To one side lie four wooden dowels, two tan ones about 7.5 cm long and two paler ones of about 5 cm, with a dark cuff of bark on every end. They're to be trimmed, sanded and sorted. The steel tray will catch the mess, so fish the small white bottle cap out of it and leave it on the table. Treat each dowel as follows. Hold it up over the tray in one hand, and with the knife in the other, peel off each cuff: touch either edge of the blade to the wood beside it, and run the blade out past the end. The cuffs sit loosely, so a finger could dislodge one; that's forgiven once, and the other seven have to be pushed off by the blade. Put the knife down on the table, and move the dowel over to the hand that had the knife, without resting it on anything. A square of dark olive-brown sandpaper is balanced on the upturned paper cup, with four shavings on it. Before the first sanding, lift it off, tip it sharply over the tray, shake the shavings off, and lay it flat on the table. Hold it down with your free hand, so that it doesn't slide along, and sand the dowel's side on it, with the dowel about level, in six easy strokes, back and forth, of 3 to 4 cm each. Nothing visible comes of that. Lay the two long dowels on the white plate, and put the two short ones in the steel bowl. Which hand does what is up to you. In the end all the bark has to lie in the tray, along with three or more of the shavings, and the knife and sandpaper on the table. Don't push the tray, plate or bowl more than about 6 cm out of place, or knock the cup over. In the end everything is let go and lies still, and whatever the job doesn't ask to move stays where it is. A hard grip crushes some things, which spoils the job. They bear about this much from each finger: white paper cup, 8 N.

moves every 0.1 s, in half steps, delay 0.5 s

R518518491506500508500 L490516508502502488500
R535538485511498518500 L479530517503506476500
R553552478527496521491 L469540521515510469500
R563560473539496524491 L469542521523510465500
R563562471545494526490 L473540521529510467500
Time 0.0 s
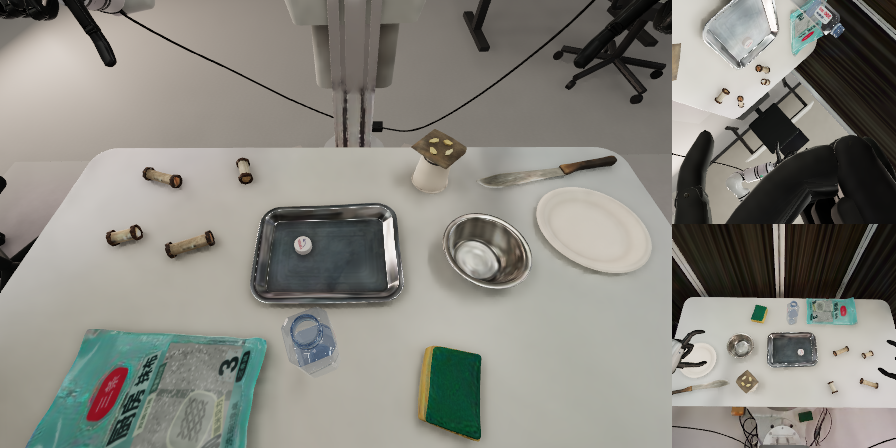C558 R416539343576539449502419442102e386503427 L571542330411539476491434426104e621496408

R563566471547492526494 L475538521533510469500
R569570469547490528491 L475540521531514467496
R575572467545490530494 L473542523529516465500
R585580463539488532489 L469548523523518463500
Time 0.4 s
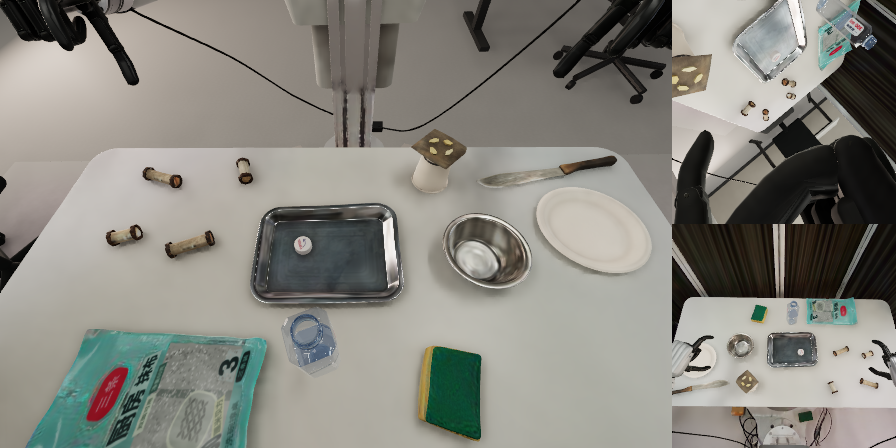C558 R424548339570555455513428431097e386499423 L567549334419556482477442422104e621491407

R592586460535486533492 L465548525519520463500
R603592462525484533489 L461552530510522462500
R604592460515484535492 L459554530500522460500
R601592466507488534490 L455556532493518464495
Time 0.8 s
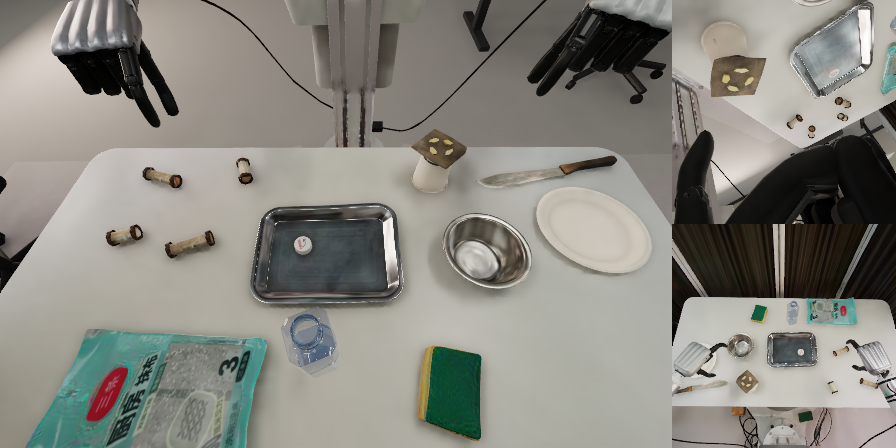C558 R437562333557580481529459414085e389490410 L561558338434575503459467415104e618477403

R597584468497490532493 L453554534487516469495
R581574477493492528492 L455550534483512473500
R571564481493494524495 L455546532479510475500
R553550484495496520495 L461540528483506479500
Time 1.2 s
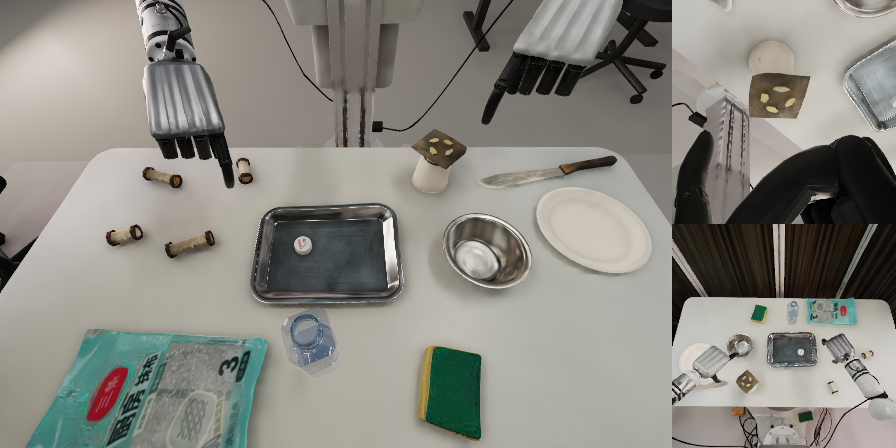C558 R454580324533594503545487412069e403492389 L554568343461590517440489421103e613473396

R546542488497498516500 L465536525489504482500
R524522495498500508500 L479520515496502490500
R512506502 L488508508
hold
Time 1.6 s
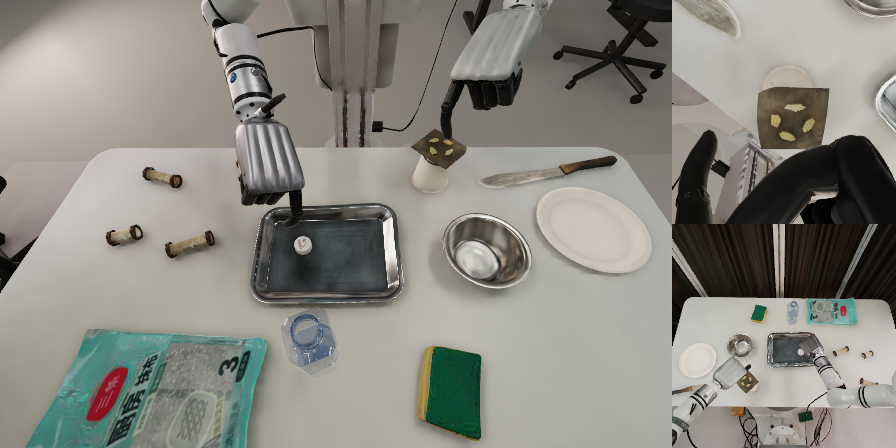C558 R471597317510600502552497415057e425504374 L548579348489599507429497430098e610485388

hold
hold
hold
R502514490 L500516496
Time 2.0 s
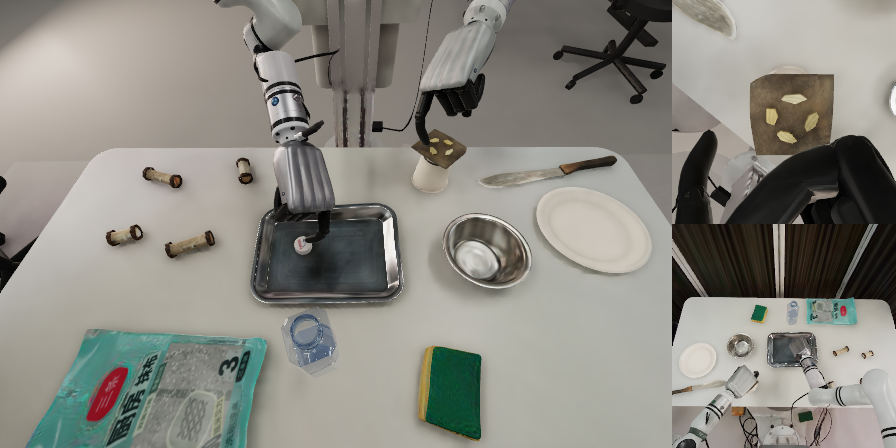C558 R478603315500600500553500415053e438512373 L543584352500600500426500432098e606500383

R503530480 L498534494
R508544488 L496546498
R506552498 L496548502
R502544504 L498538504
R502534508 L498528504
R502518506500498500462 L498516502502502502460
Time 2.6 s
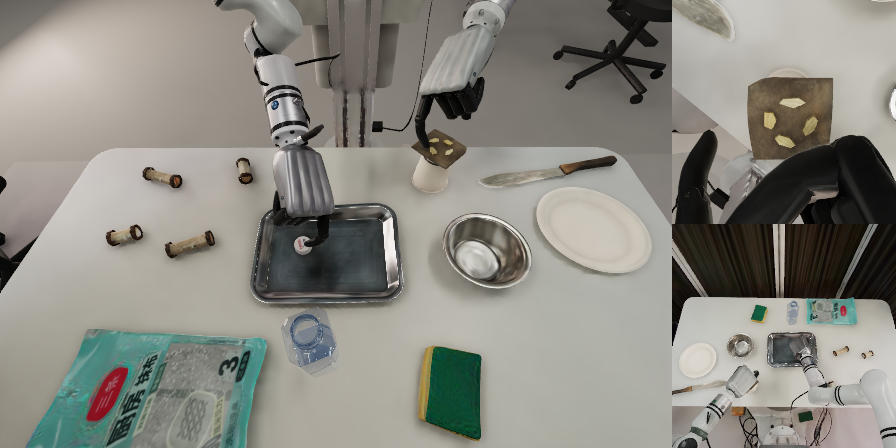C558 R478605313500600499553499415053e439513373 L543586351501600499427500432098e605502383

R500508506500498500462 L498506502502502500460
R498504502500500500486 L500500500500502500485
R498502502500500500486 L500500500500500500486
R500502502500500500486 L502500500500500500486
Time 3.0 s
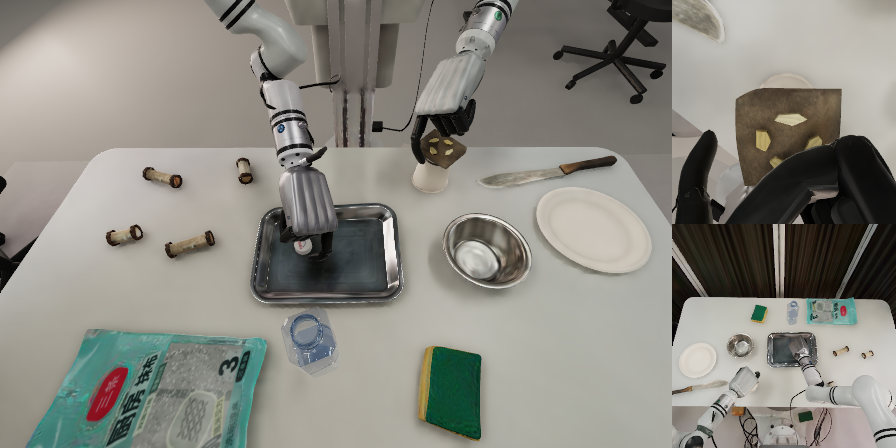C558 R478613311500600500553500415053e442519375 L543594351501600499426500432097e604507383

L502500502500500500486
R498486502 L494478496
R496468502500502500490 L490458492500498502490
R470458511500516500490 L456464460502506504490
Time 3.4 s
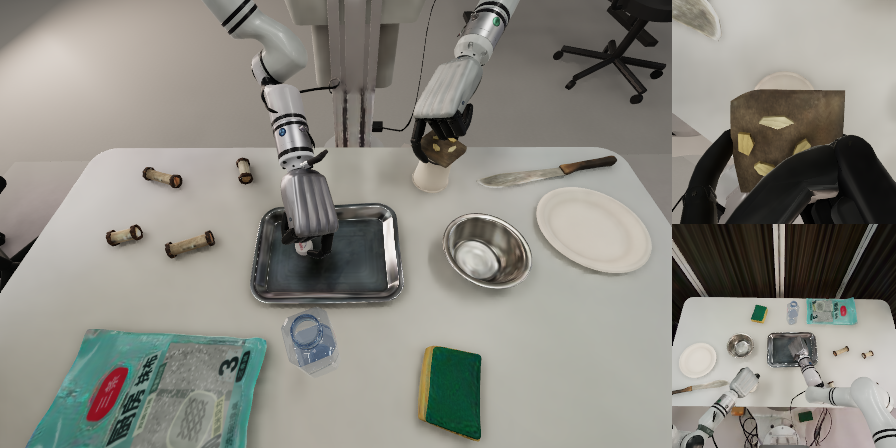C558 R479614311500600499554499416030e442520376 L542596351500600500426500433071e603508383

R451458522500526500490 L429484437504516506490
R425472537500536500490 L405492420506520508490
R412480544498542500490 L398500414506516506490
R412492546500542500490 L392500410506498506490
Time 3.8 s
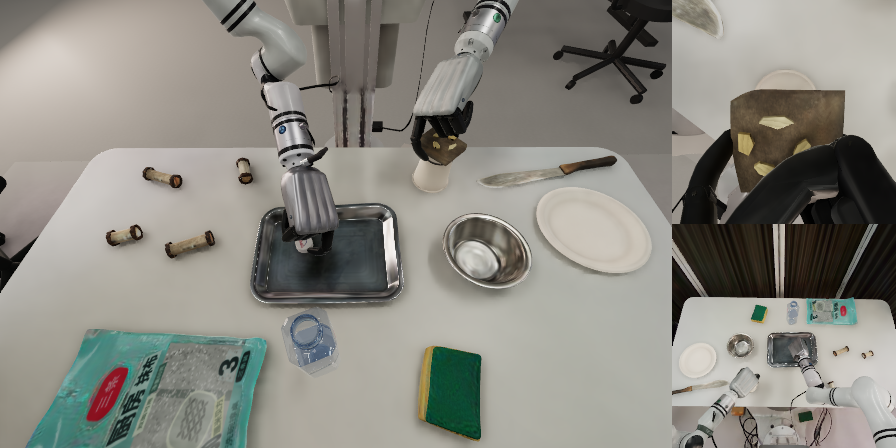C558 R478613312500600500554500416030e441519376 L541593351500600501426500433071e603506382

R418498543500540500490 L389502418510482508490
R430510539500536500490 L391502430510466510490
R443520534500532500490 L399502436508456508490
R467532521500526500490 L412504450506452508490
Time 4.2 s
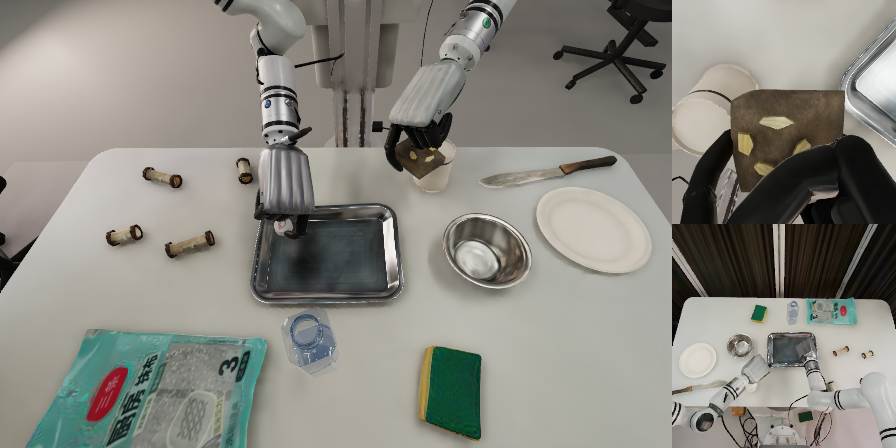C558 R468606319500600500536500407030e437516375 L527590338495600505421499439071e593499373

R486542511500522500490 L422504455504454508490
R500536506502514500490 L441508468506464504490
R504530506502510500490 L451504476504472504490
R504516502500504500523 L472502491502486504490
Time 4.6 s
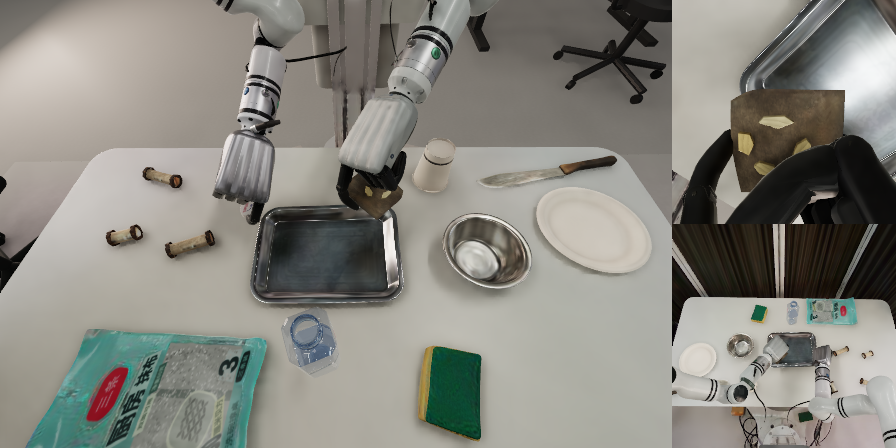C558 R452606327500600499510499401030e434520378 L507590320489599509433499426071e572499365

R506506502500500498523 L490504502
R502500498500500500513e506494494
R500500500500500500505e506494494
hold
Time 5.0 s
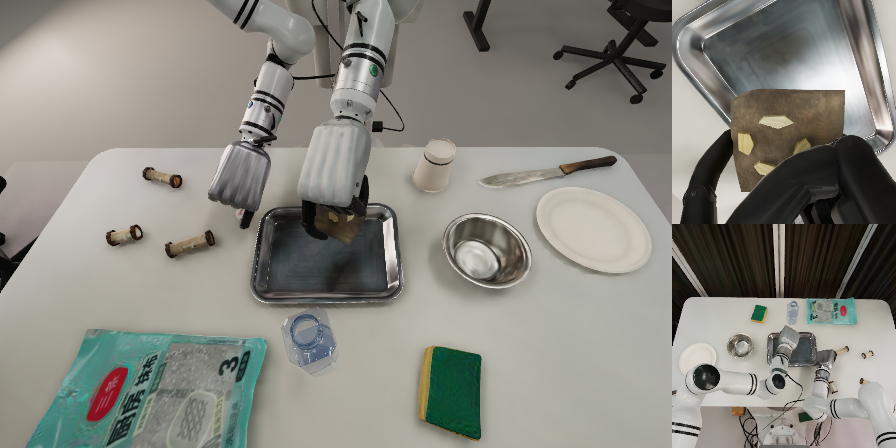C558 R448613329500600499496499400030e437526381 L494591310482598508458500409071e551503365

hold
hold
hold
hold
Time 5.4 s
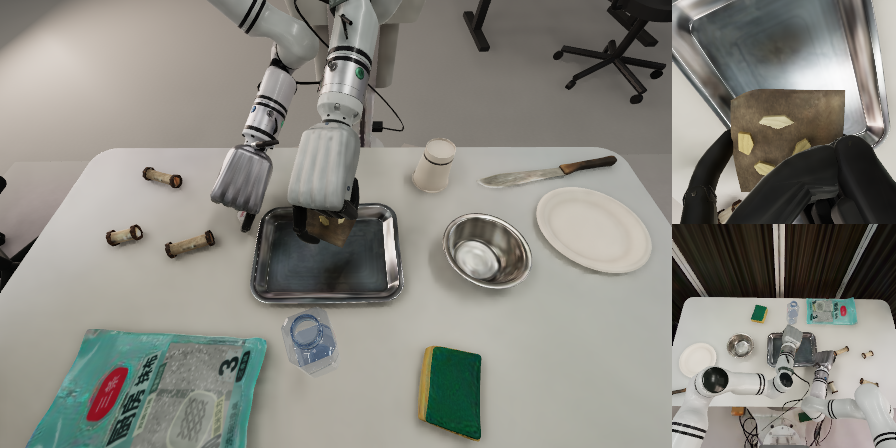C558 R449615329500600500495500400040e439527381 L491591310481598508461500408071e547504366

R500480502500496500500 L500500498505492526490
R500458504502490500500 L500500500510484552490
R491460516502466504500 L508500496512480560490
R485472529500444506500 L506500498513482562490
R480488539502438506500 L508502500513482562490
R483490537502436506500 L506504502513482562490
R486494539504434506500 L504506504513482562490
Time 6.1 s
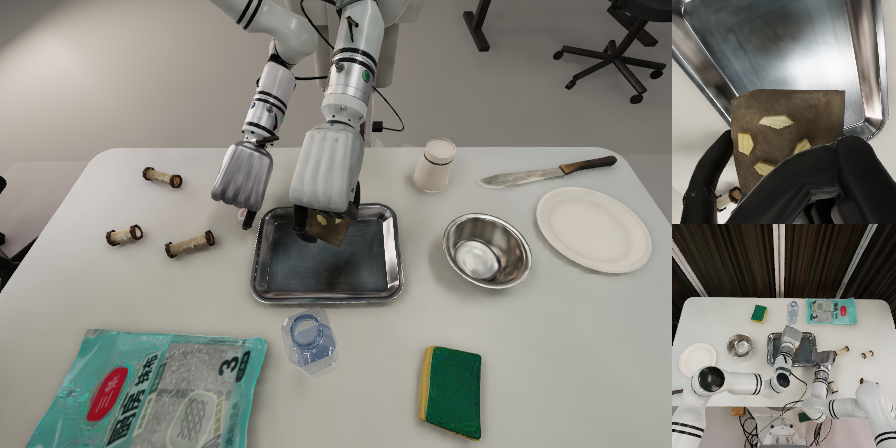C558 R449612330501600500497500400040e437525380 L491591310467594509465497406071e551506366

R486494539504434506500 L502506504513482562490
R486494539504434506500 L504506504512482560490
R486494541502434506500 L502508506512484560490
R486494541502434508500 L500496506507492534490
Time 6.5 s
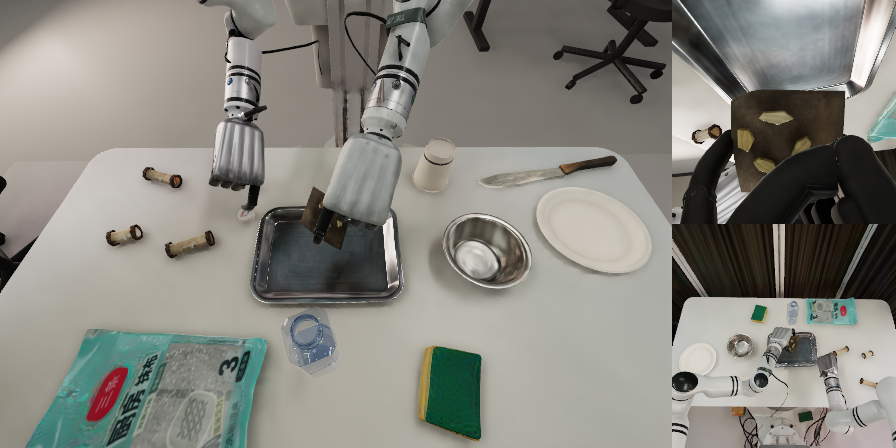C558 R448607336497600501535502406040e425515378 L491590310427568509482494402071e568516369

R488496543504434508500 L498488508
R490494540502432506500 L496504500e494492488
R490492540502432506500 L504540496e476504495
R492492542502432506500 L500512500
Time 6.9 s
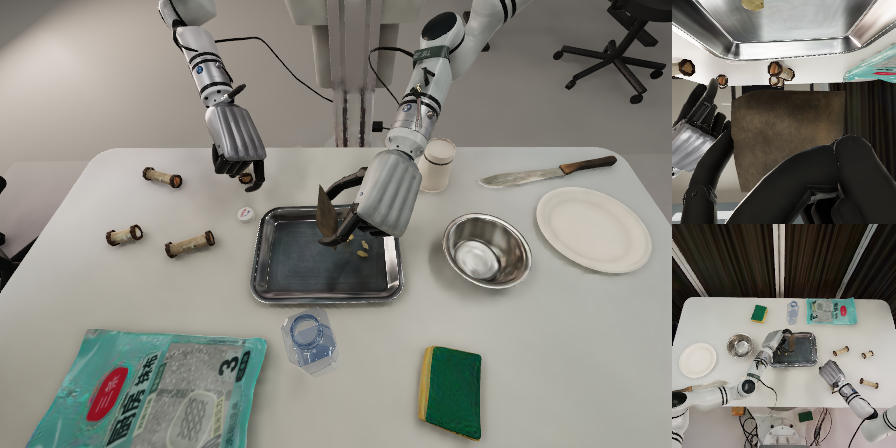C558 R445606343494600501574505433040e416506379 L491590309403526501498498400071e578530380

R492492540502432506500 L492462504
R494494542504434504500 L498482496
R494494540504438504500 L506530492
R499498526502464502500 L500512502e492494490
